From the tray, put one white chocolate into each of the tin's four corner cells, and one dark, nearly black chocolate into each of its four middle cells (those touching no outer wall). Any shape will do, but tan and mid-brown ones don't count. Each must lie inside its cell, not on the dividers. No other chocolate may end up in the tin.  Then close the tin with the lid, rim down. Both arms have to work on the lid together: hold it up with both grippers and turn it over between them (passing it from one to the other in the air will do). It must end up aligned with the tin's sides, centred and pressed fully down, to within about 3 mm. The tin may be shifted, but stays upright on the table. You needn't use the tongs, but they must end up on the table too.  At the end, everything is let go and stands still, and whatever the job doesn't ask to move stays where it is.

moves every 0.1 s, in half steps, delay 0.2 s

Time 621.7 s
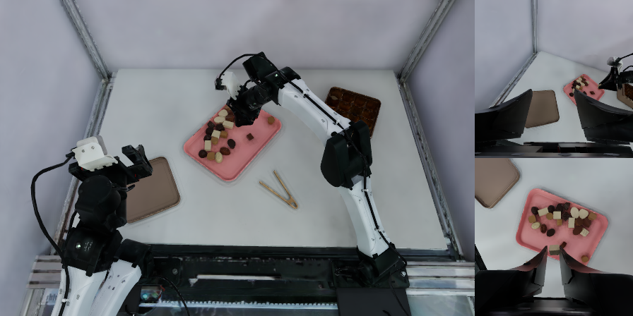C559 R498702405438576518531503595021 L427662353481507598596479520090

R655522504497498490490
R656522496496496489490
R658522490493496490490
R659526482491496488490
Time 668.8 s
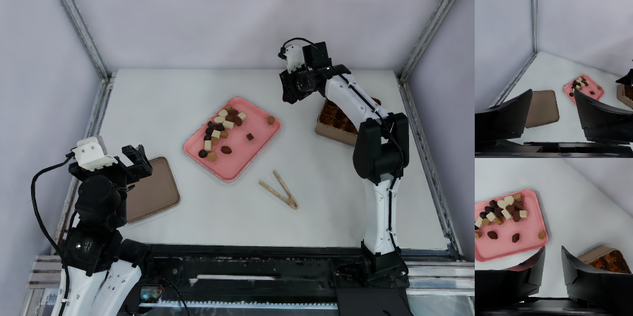C559 R534701431458570558580500560030 L427662353481507598596479520090

R385606483485496496506
R416622489488498496506
R447610497492500497505
R461592508
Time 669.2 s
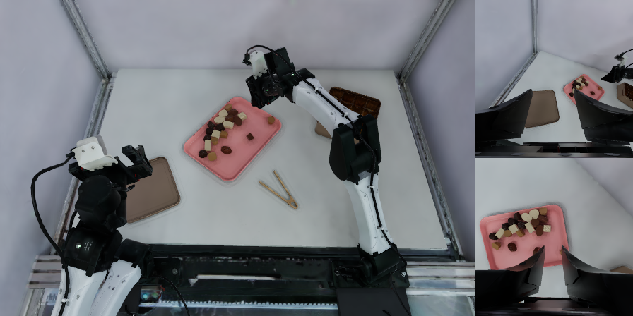C559 R510708428453571553575500566033 L427662353481507598596479520090

R476564509
R484546508
R486534502
R487530500
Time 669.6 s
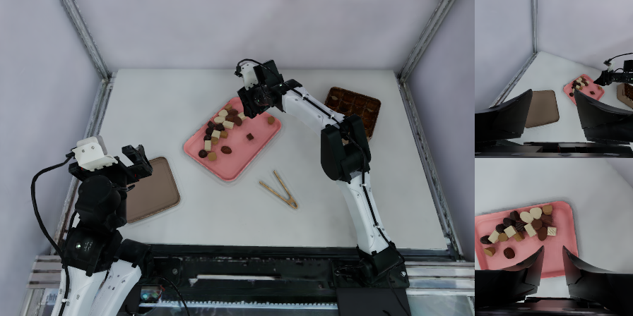C559 R506718428454572552576501565035 L427662353481507598596479520090

R487532498
R489532494
R492528494
R495514496
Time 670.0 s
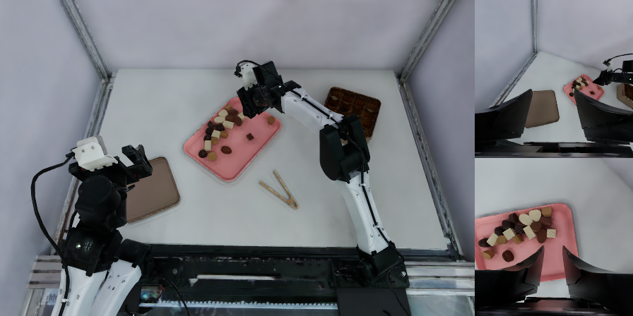C559 R505719429454571553576500565035 L427662353481507598596479520090

hold
R502494504
R503494502
R503494502
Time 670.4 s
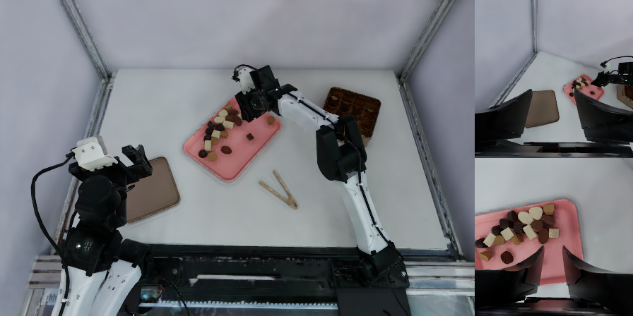C559 R504723428455573552576501565035 L427662353481507598596479520090

R503494502
R503494502
R502494501
R502494501
R502494501
R502494501
R500496500
R498496499
R499494502
R500496500
R500496500
R500496500
R500496500
R501498506
R503500510502502497500
R506504515504504495500
R507506520505506494500
R507514520503506492500
R507524518503504492500
R506536509500502493500
R506542505498502493500
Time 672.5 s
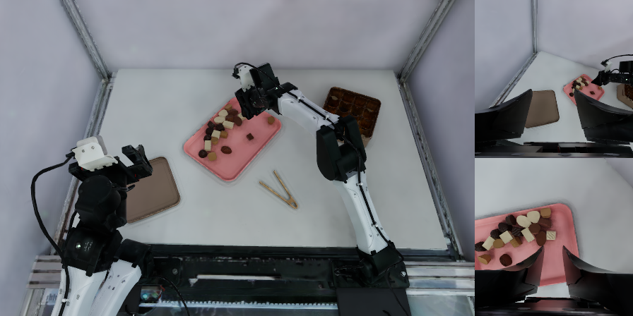C559 R504721431457571555577498563035 L427662353481507598596479520090

R505552504
R503564502
R503568502
R506570499
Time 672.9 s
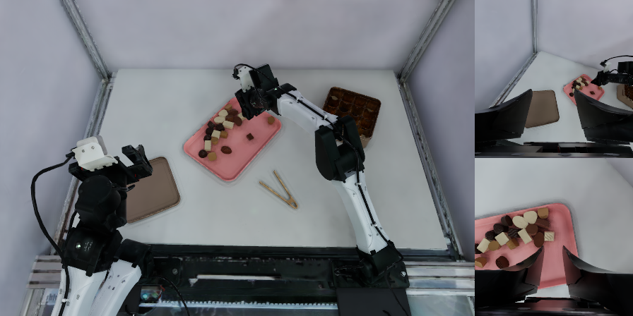C559 R505723431458571556578497562035 L427662353481507598596479520090

R506558499
R503544500
R502532501
R502530501
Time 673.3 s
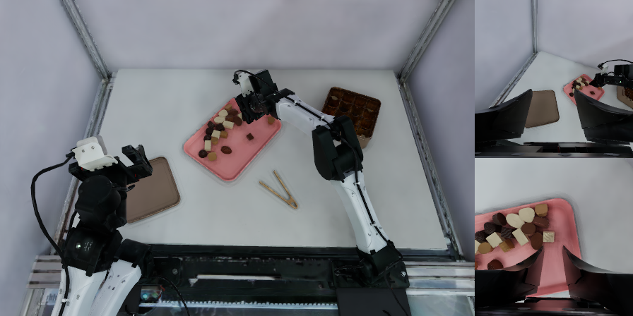C559 R505728431458572555578497562035 L427662353481507598596479520090

R498530496496498499500
R494532491494496501500
R491530488495494504500
R488522486494492505500
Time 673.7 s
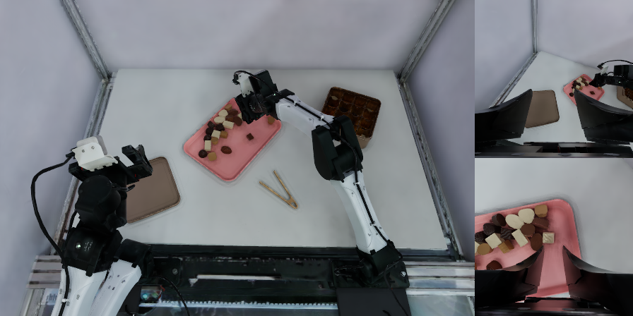C559 R505729432458572556578497562035 L427662353481507598596479520090

R490518487494494505500
R489512492495494506500
R487512498496494505500
R483512502496494505500
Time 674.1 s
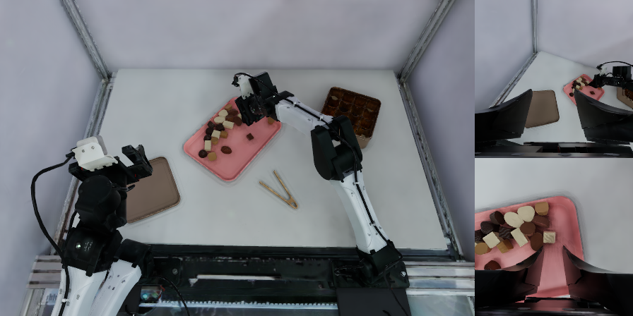C559 R505731431457572555578498563035 L427662353481507598596479520090

R478514509494494505500
R475510513495494506500
R477508510494494505500
R482508501492494504500
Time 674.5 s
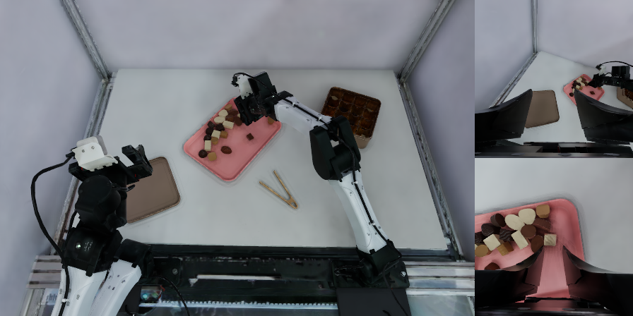C559 R503731433456571555577499564035 L427662353481507598596479520090

R486510495490496503500
R493512490490496503500
R495514486490496500500
R497512488492496501500
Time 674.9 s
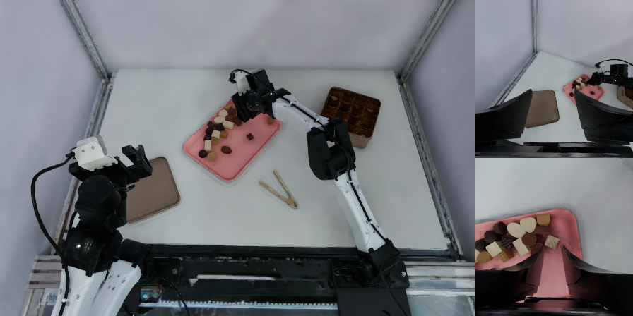C559 R501731435454570555576500565035 L427662353481507598596479520090

R494512488492496501500
R496510489492496501500
R494510491493498502500
R496508492
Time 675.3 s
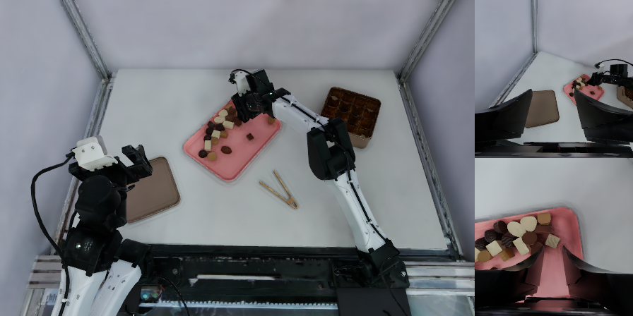C559 R501731434454571553576501565035 L427662353481507598596479520090

R499504494
hold
hold
hold
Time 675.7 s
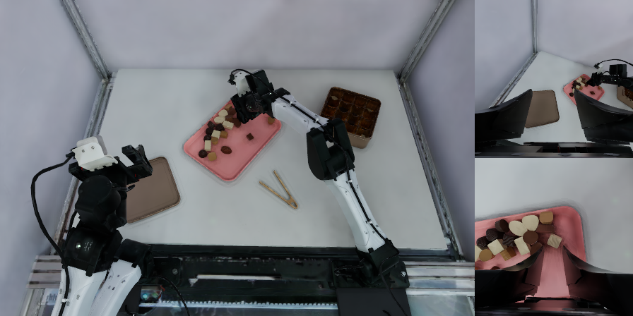C559 R500732434453571551575503566035 L427662353481507598596479520090

hold
hold
hold
R500502503501506498500
R498500509503514500500
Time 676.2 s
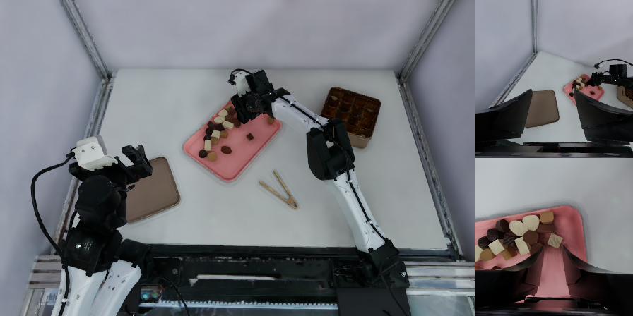C559 R500732433452572551575503566035 L427662353481507598596479520090

R498498516504524498500
R500498523506532499500
R499498527507536498500
R498498529510538497500
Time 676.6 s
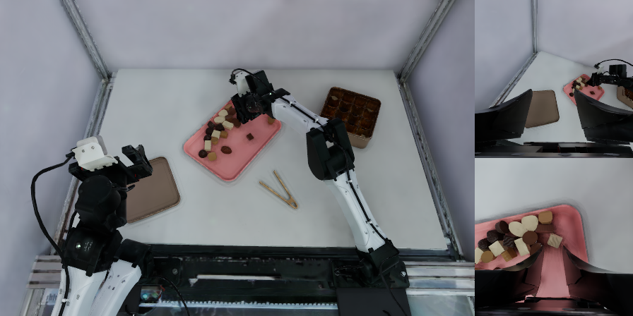C559 R500732434454572552578505562035 L427662353481507598596479520090

R498498529510534497507
R501498526508530496507
R502498521508522496505
R504498518505516496500
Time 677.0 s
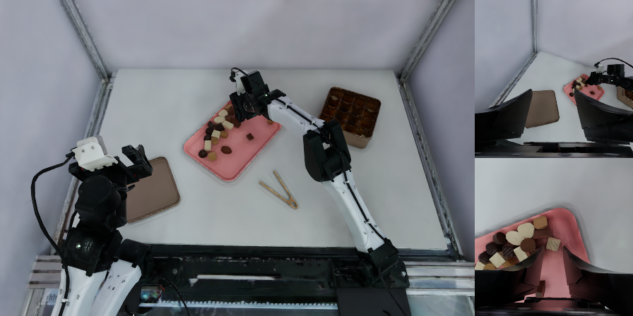C559 R499732436462571559586504550039 L427662353481507598596479520090

R506498509504510495500
R504498508504508495500
R504498508504506495500
R504498508504506495500
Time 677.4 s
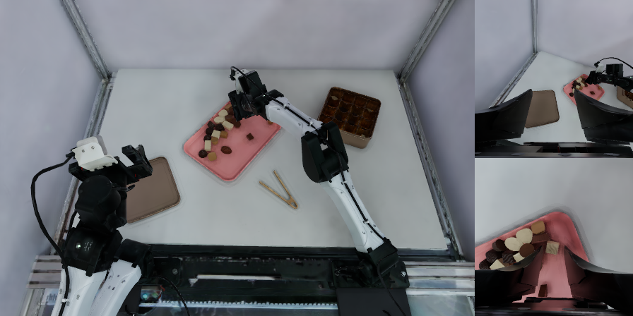C559 R499732437466570562589503546042 L427662353481507598596479520090

R504498505505504496500
R502498504
hold
hold
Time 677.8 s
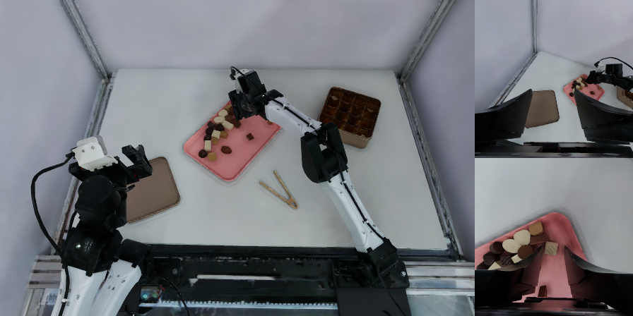C559 R500732438468570564590501543042 L427662353481507598596479520090

hold
hold
hold
hold
